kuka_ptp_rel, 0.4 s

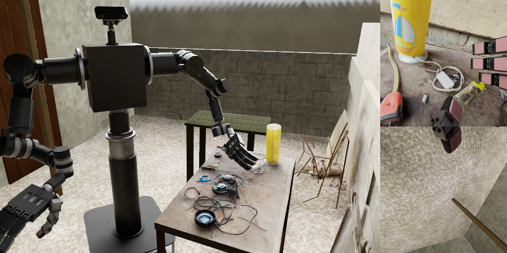R joints 122 -79 -126 -69 -63 63 65, 624 -490 145, 77 13 -62, 14 -99 -4, 117, tips -37 84 167, 68 210 227, 66 239 203, 65 257 170. L joints 95 38 137 56 144 -57 38, 329 721 56, 30 -29 -91, -93 -28 -22, 70, tips -28 -96 158, -3 -180 186, -23 -191 154, -22 -209 125. Torso joints 107. Base. Camera 1668 -318 906, -85 41 -34, 43 90 0

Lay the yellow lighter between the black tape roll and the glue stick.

L: PTP_REL {A1 12.92, A2 -3.25, A3 -9.43, A4 14.91, A5 -4.73, A6 4.88, A7 5.69}
L: GRIP(69.3)
SET_base({forward 0.0, left 0.0, turn_left 0.10})
